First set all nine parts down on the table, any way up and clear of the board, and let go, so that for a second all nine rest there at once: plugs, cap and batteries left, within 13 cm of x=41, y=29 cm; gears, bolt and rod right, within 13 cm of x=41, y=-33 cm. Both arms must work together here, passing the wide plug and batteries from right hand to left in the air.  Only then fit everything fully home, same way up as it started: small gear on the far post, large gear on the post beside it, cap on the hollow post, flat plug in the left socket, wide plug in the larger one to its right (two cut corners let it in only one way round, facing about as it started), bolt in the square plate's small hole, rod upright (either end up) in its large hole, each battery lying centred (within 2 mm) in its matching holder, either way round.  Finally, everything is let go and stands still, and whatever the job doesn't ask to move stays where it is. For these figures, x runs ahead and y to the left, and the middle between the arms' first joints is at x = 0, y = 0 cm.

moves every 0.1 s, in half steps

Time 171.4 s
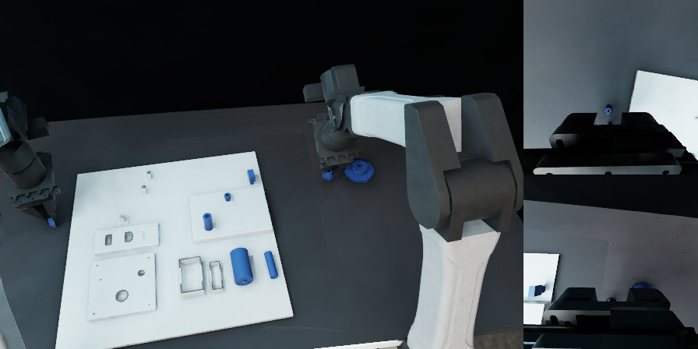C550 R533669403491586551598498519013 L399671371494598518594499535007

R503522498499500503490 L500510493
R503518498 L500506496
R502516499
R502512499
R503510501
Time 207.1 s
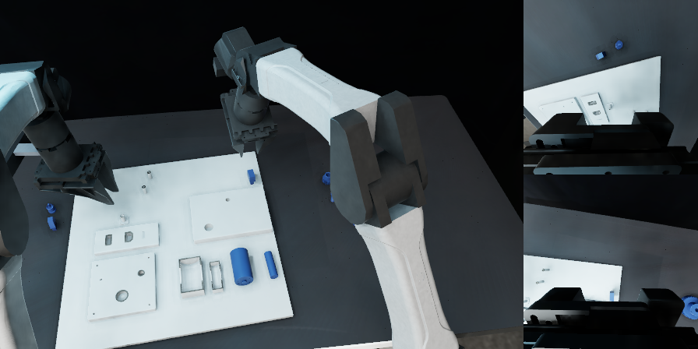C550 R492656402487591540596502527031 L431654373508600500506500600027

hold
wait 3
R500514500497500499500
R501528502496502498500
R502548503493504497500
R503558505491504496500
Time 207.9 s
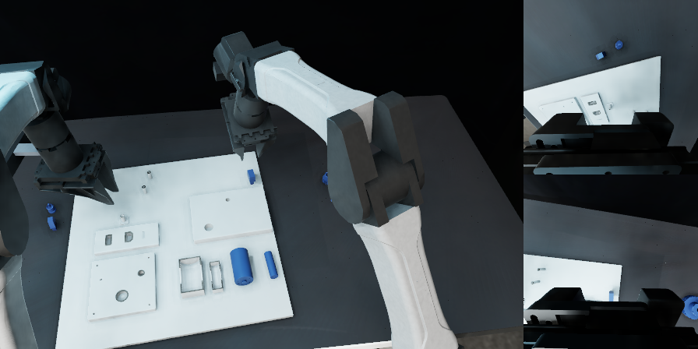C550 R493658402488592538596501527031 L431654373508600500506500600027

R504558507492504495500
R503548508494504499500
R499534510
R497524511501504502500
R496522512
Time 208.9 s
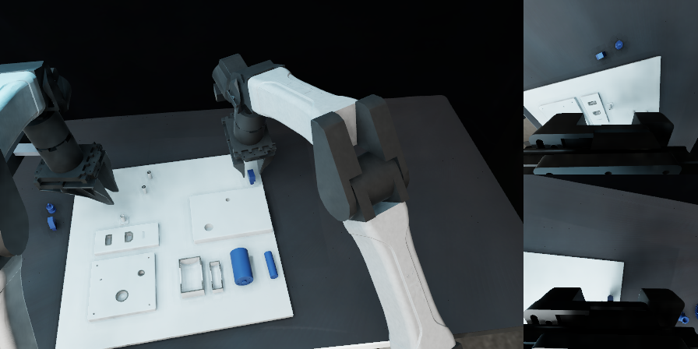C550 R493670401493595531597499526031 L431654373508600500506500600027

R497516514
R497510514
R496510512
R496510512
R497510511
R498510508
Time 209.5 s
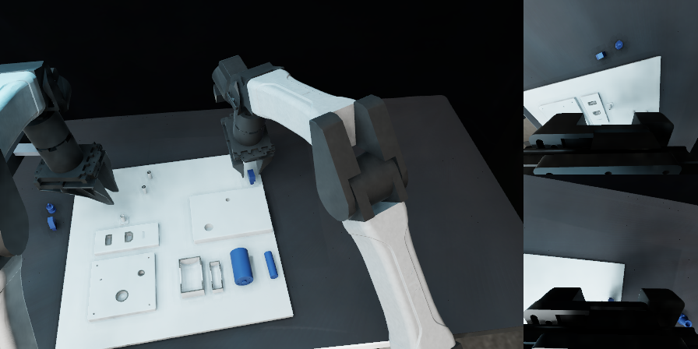C550 R493671401492594532597499526031 L431654373508600500506500600027

R499508506
R499504503
hold
hold
hold
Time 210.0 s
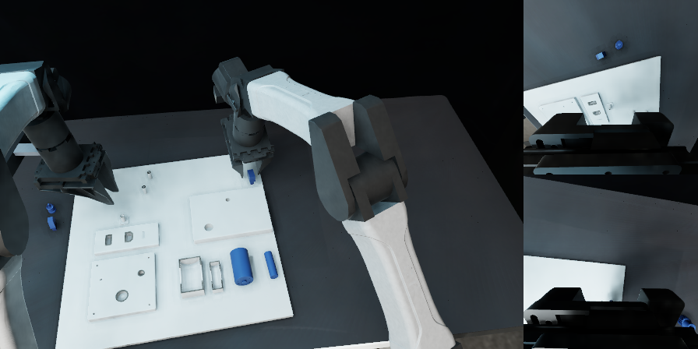C550 R492672402491594533597500526031 L431654373508600500506500600027

hold
R502500499497502499469
R502500499497500499469
R502498499499500498484
R502498499499500498491
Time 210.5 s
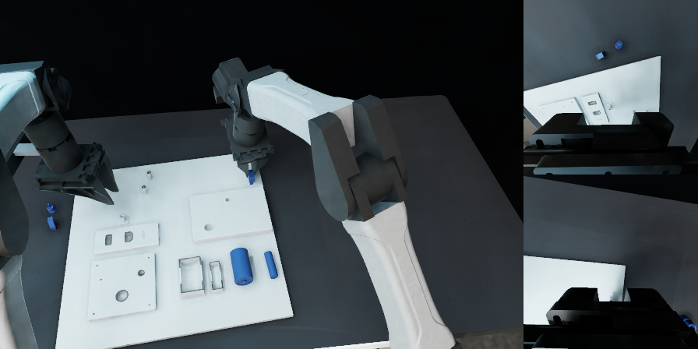C550 R492672402491594533597500525010 L431654373508600500506500600027

R502498499499500498491
R502498499499500498491
hold
hold
hold
hold
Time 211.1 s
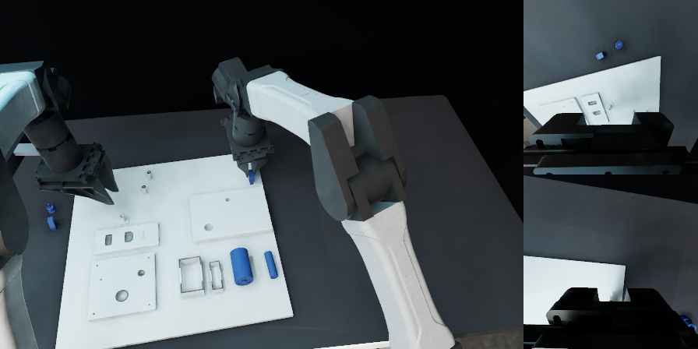C550 R492672402492594533597500525010 L431654373508600500506500600027

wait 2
R500484500
R500470500
R500444500
R502424496
R511426484501498502492
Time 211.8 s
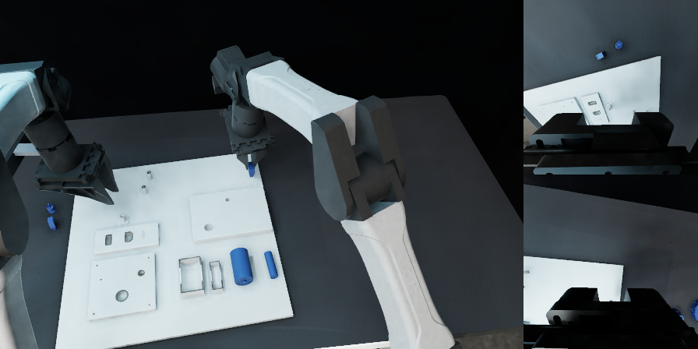C550 R492667402492594532597499525010 L431654373508600500506500600027

R517434471501496502492
R530452453502490503492
R539452445508486505492
R543452443515480509492
R534454456524476516492
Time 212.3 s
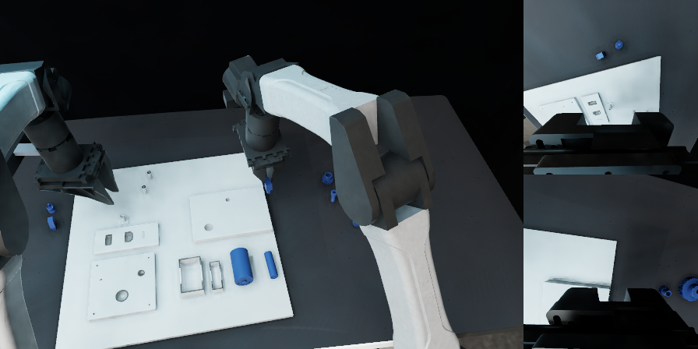C550 R502665389496597525595496529010 L431654373508600500506500600027

R523458472529474520492
R516464476530472522492
R514470477530472522492
R511486477524476520492
R506496482520480518492
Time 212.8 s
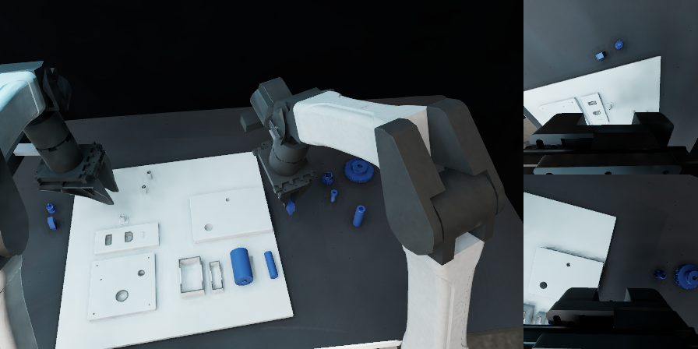C550 R511666377490595529592497540010 L431654373508600500506500600027

R494492501519484516492
R490496506517488516492
R486496508516490514492
R488496507513492513492
R490492506512492512492
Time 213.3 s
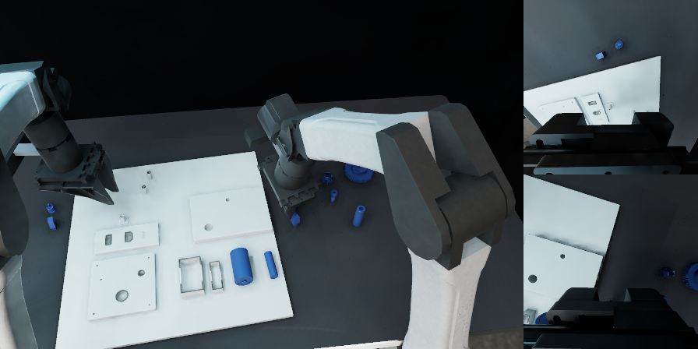C550 R513671375489595529590497543010 L431654373508600500506500600027

R486490508510494513492
R486492508509494511492
R487496506506494510492
R490500504505494509492
R489504502505494509492
R491506501503494508492
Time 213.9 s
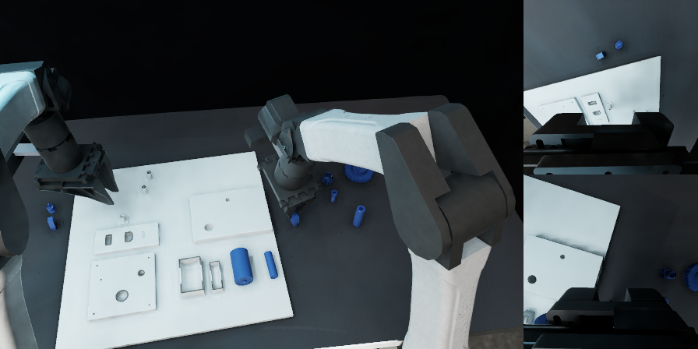C550 R512672375488595530590497544010 L431654373508600500506500600027

R491510501503496508492
R490510499501496506492
R492512498501496506492
R491510501501496506492
R491508501503496508492
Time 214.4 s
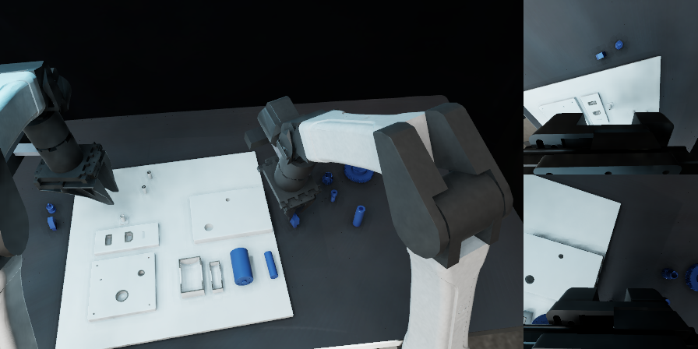C550 R513673375489595529590497544010 L431654373508600500506500600027

R491506501503496508492
R491504501503496508492
R491504501503496508492
R491504501503496508492
R491502501503496508492
R494500501503496505492
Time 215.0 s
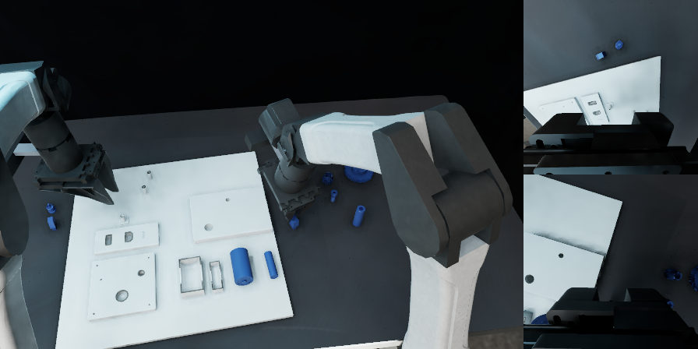C550 R512674375487595528590499544010 L431654373508600500506500600027

R494498501503496505492
R494498501505498504492
R494498501
R497492502504498502522
R498486501504498502522
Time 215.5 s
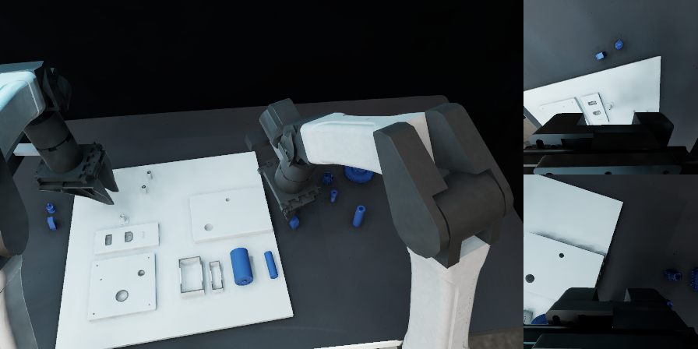C550 R512674375486595529589499545010 L431654373508600500506500600027

R498486501502498503520
R498486501
R498486501
R498486501
R500478500502500499500
R500472500499502498500
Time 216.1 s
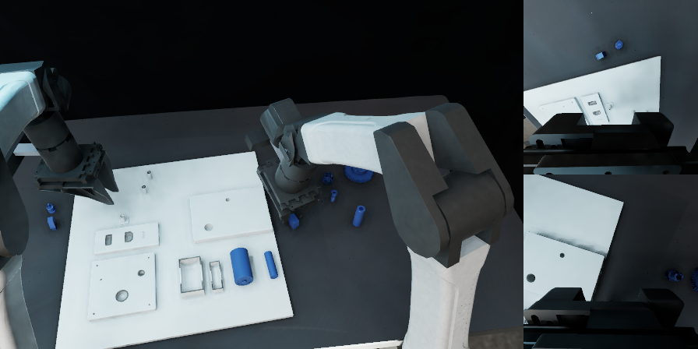C550 R512674375486595528589500545031 L431654373508600500506500600027

R499442503
R499412506
R496398512494502494500
R496396509486502492500
R499424503474502485500
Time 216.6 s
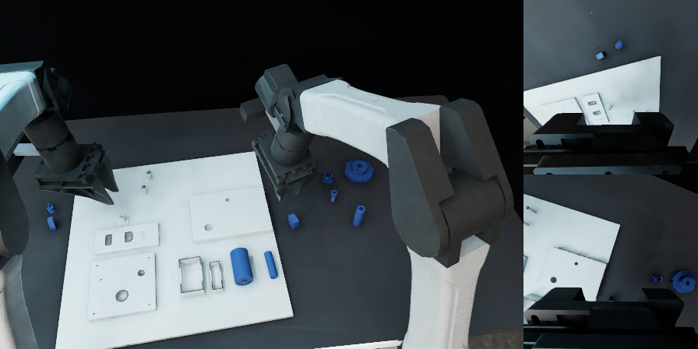C550 R510660379486595529589500545031 L431654373508600500506500600027

R505468492459502479500
R515512474448502473500
R520524464445502473500
R521518461456502478500
R517510471469502484500
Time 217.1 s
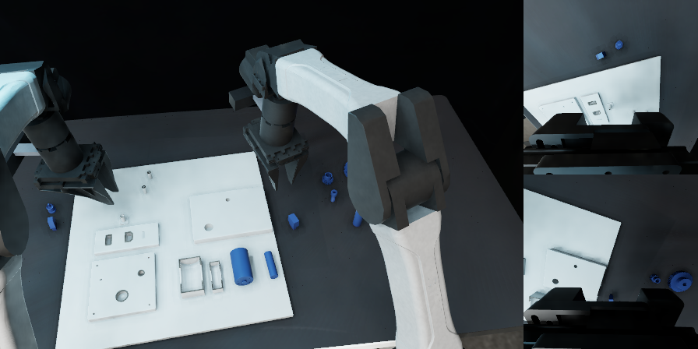C550 R508658382496599509589500545031 L431654373508600500506500600027

R514502473479502489500
R511502479486502492500
R508500486490502495500
R505500492492502495500
R501500494493502497500
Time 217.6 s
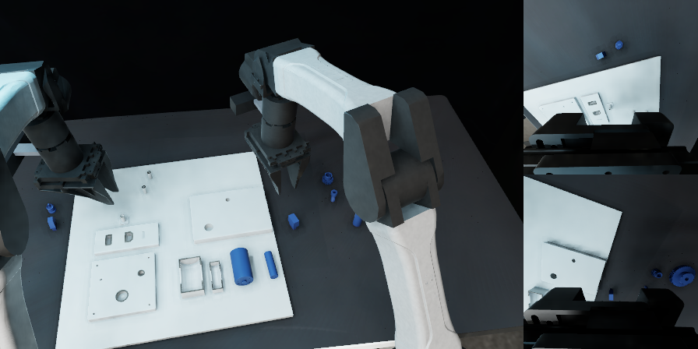C550 R510658380498600504589500545031 L431654373508600500506500600027

R502502496493502497500
R502502496
R501502494
R501500497
hold
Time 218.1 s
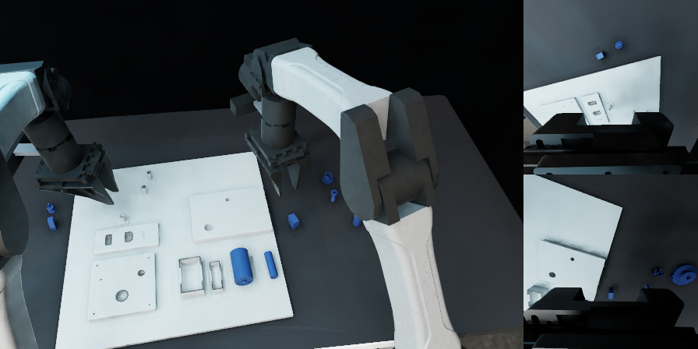C550 R510659379500600501589500545031 L431654373508600500506500600027

hold
hold
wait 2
R501510497497504499500
R504520495493508497500
R508536490487514494500
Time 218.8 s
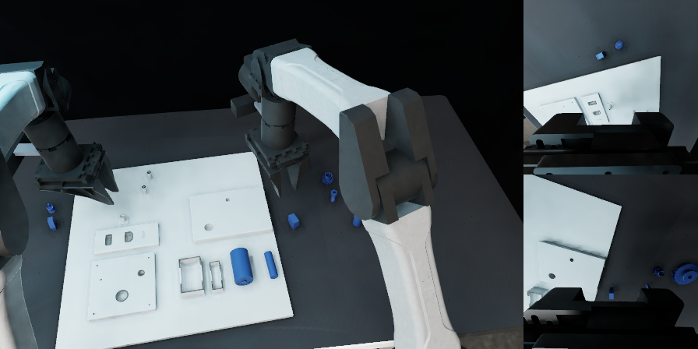C550 R510660379500600499590500543031 L431654373508600500506500600027

R510550486481520493500
R509538488485516495500
R507532489488514496500
R504524488489512497500
R503520489491510496500
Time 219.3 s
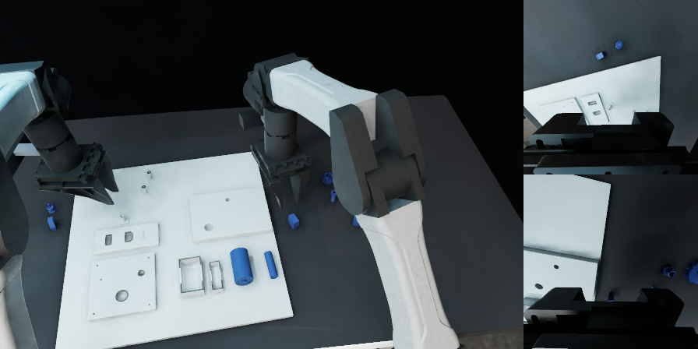C550 R512668378503599490594500534031 L431654373508600500506500600027

R503526486489506497500
R504522488491504496500
R504518488493502497500
R504514491493500497500
R503516489493500497500
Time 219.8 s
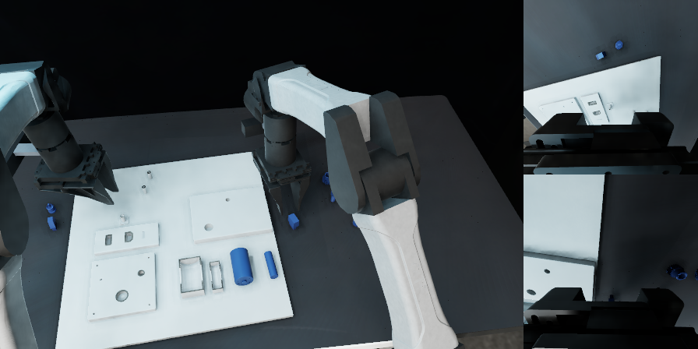C550 R512671376504599487595500532031 L431654373508600500506500600027

R503520486492500495500
R502520487492498495500
R502516487493498497500
R501510490493498497500
R501504490
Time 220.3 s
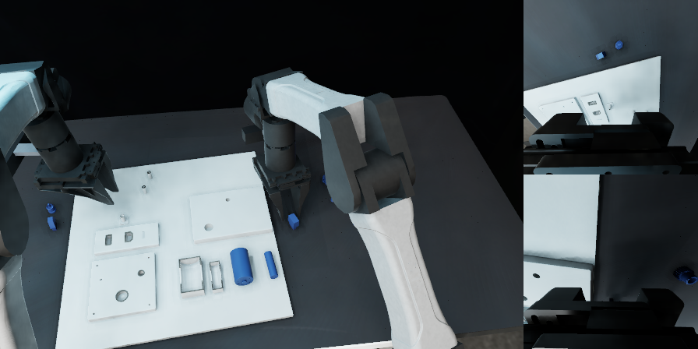C550 R512674375506598483595500531031 L431654373508600500506500600027

R499502491
R499500494
R499500494
R499500494
R498500497
R501500497500498500470
R501500497500500500470
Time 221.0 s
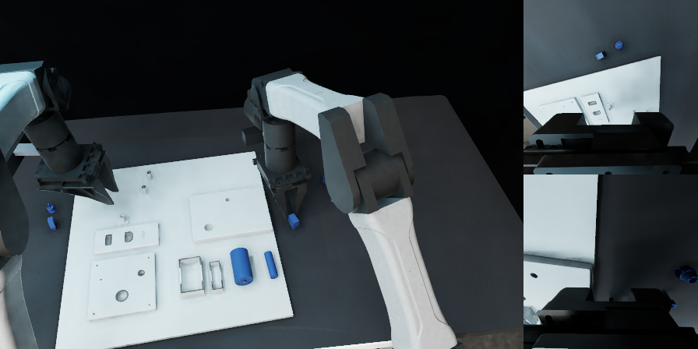C550 R513675375507598482595500531013 L431654373508600500506500600027

R502500499500500500484
R502500499500500500492
R501500497500500500492
R499500498500500500492
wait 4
R500482500 L499500498500500500512
R498464501 L499500498500500500512
R488432503508500505492 L500500500500500500507
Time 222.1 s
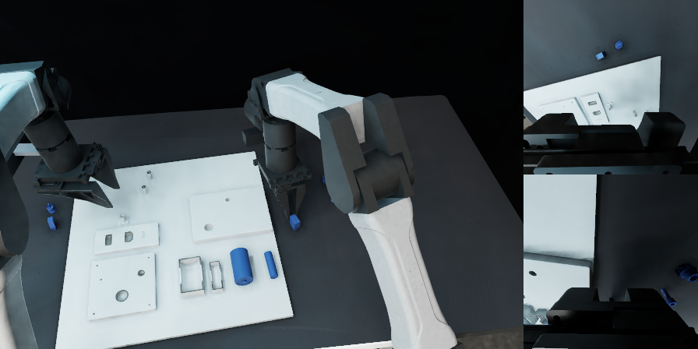C550 R513674374507598480595499531010 L431654373508600500506500600040

R474404511515500509492
R462390514523506514492
R451376516528510515492
R448388515526530515492
R451410516517546513492
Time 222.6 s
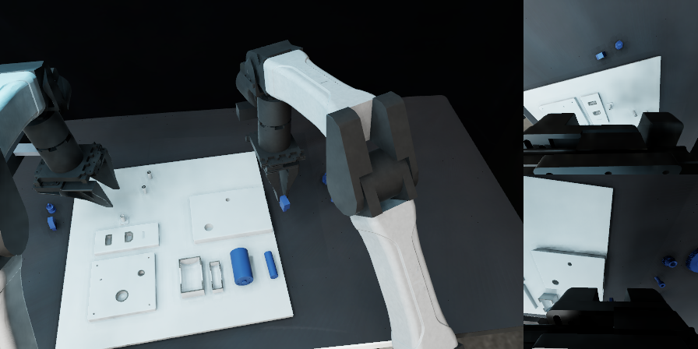C550 R507660377501599489597502524010 L431654373508600500506500600038

R454442512507570512492
R452462511501588509492
R446474512497604511492
R441478518497616514492
R436480523498624515492 L514498503502498499500
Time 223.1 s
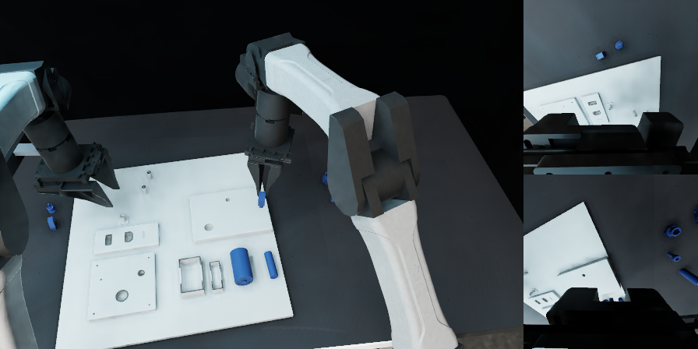C550 R499659376494599487596502471010 L431654373508600500506500600038

R432476530503628517492 L528498504503496498500
R426466543513630520492 L561494512507490493500
R422460553520632521492 L593490518513484490500
R425458558523622521492 L627478530520478487500
R424460559524614520492 L647462541530472484500
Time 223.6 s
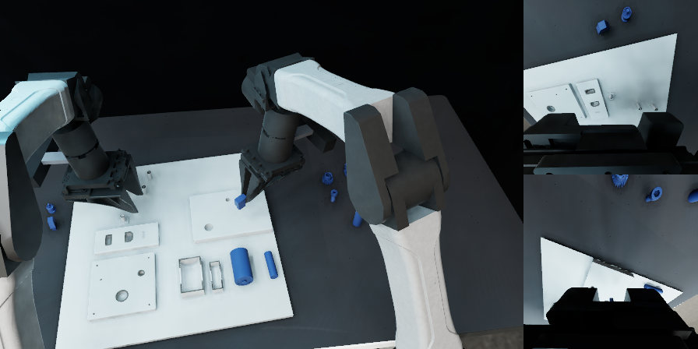C550 R492661376485599494549502413010 L444658372509600500501500600038

R430462555523590519492 L640454548533470484500
R447462551522570517492 L627456549532468483500
R467462549522546512492 L604468546526472484500
R482460544520530509492 L591480538518478487500
R487460536520516506492 L576484531514484489500
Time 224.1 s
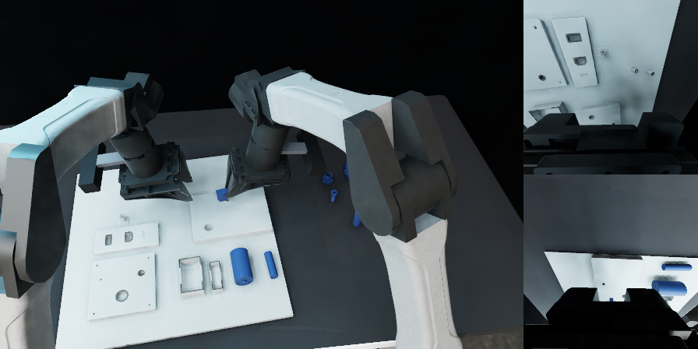C550 R485661379481598503517506402010 L467655377513598513489488599038

R492460529519510505492 L564486524509488492500
R492460526519506505492 L550488521507492493500
R492462521518504503492 L543490520506494494500
R493466519515502502492 L531492523507494496500
R495478510511500503492 L524492523507496496500
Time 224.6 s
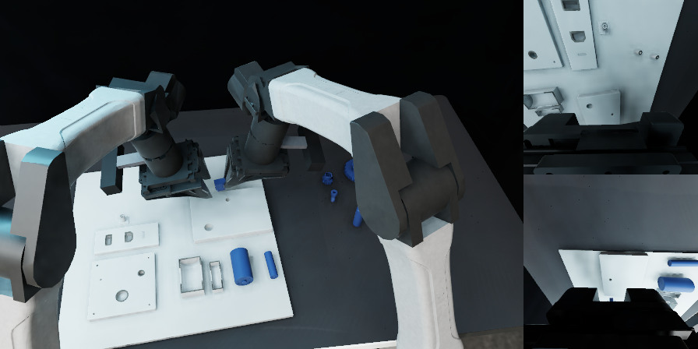C550 R484657381480597509513512402010 L474654378514598515486487598038

R497492507 L515496521505496497500
L512498519
L512498519
R501504497 L513498518
R501504497 L511498514
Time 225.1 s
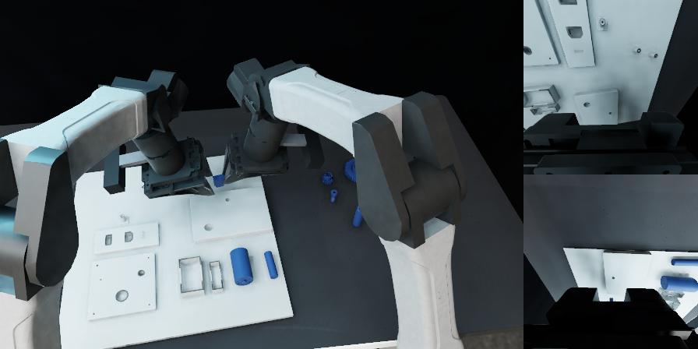C550 R484656382479597512513515402010 L475654380515598516484486598038

R501504497 L508498509
R501504497 L505498504
R501504497
R501504497
R501504497
R501502497
R502504499
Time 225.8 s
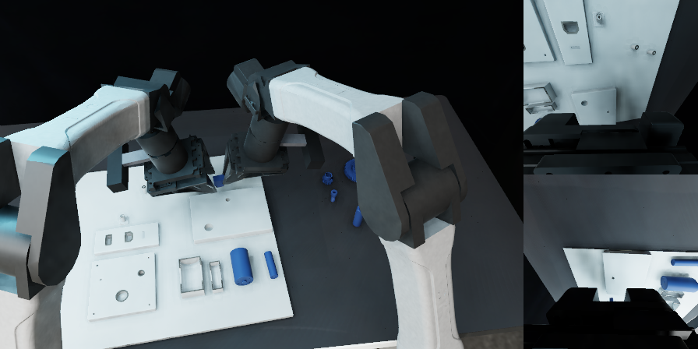C550 R484656382479597512513515402010 L476654381515597518484485597038

L499500498500502500462
L499500498500502500462
L499500498500502500476
R502502496 L500500500500500500491
R502502496 L500500500500500500491
R502502496 L500500500500500500491
R502502496
R502502496
R502502496
R502502496
R502502496
R502502496
R501502497
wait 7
R501502497497500499526
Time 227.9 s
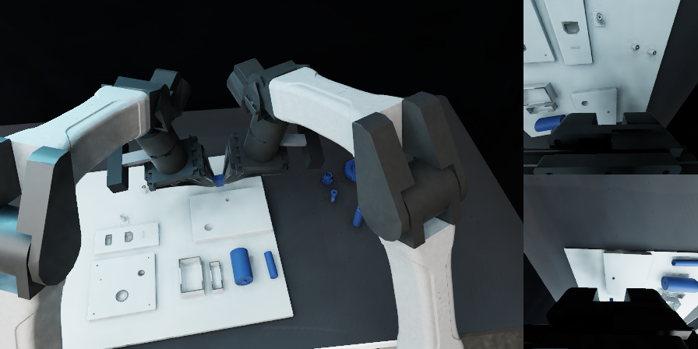C550 R484656383479597513513516402010 L476654381515597518484485598009

R501502497497500499526
R501502497497500499523
R498500504
R495498508
R495498508
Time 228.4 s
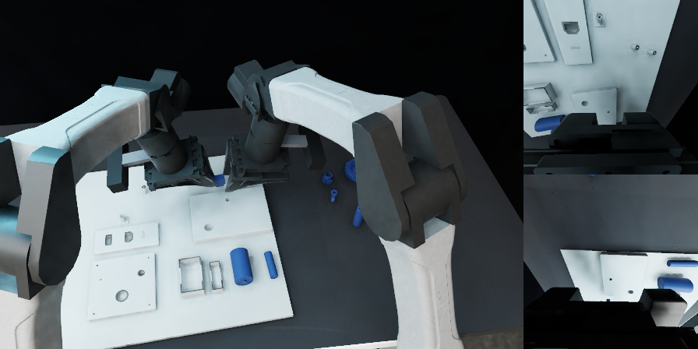C550 R485656381480597511514513402034 L476654381515597518484485598009

R495498508
R495498508
R495498508
R495498508
R495498508
R495498508
R510494513 L482500497
R527492516504502502500 L463500497
R541490513504494502500 L438502487500498500491
R555490509504490500500 L414504475498496501491
R549490500504486500500 L418502466497496499491
R534492486503480498500 L423488458502494499491
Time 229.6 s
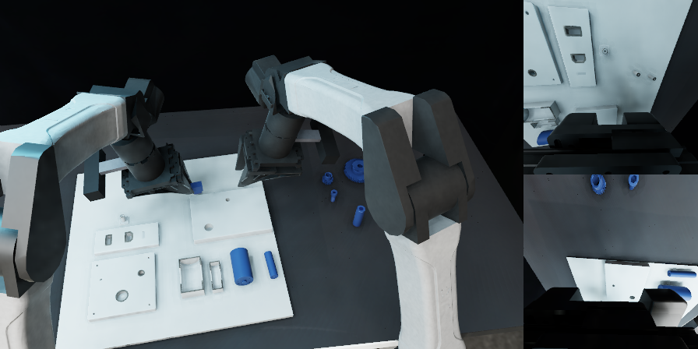C550 R491657384480597511516514402034 L463658379513598515479488597009

R519490474502472499500 L430478456505494497491
R512488469502468499500 L425478450505492497491
R513488471501474497500 L444480462505494497491
R512490469500474496500 L439486462505494497491
R511492468500472496500 L439490458505492497491
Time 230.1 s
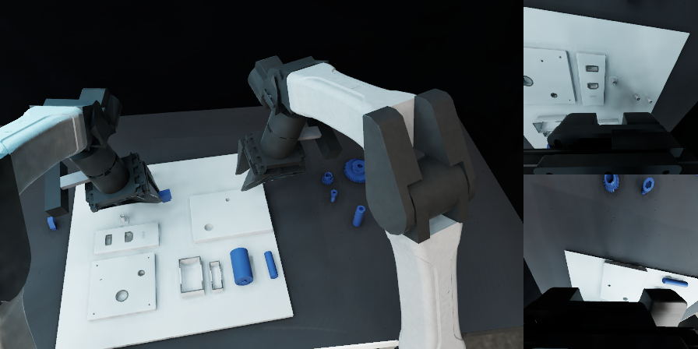C550 R491657382478597509530515406034 L451657374512598516473487595009

R507492465498470497500 L428494448503492498491
R504492469498476497500 L442490459503494498491
R505492471498474497500 L441488461504494500491
R504494472499472494500 L439490458505494497491
R503496470499468494500 L431494446503492498491
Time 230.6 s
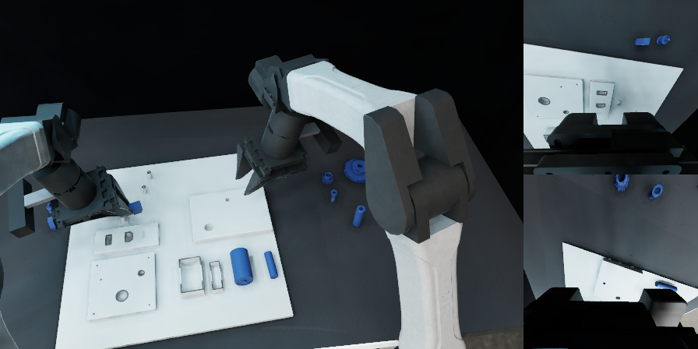C550 R492656380478597506543515411034 L439658367511598517466487593009

R504498472497474495500 L444492455503492498492
R503506467494472494500 L445494456503494498491
R504512465493472493500 L442494456503494498491
R501512464495468491500 L434496447502492499491
R501512467494474494500 L446496454502494499491
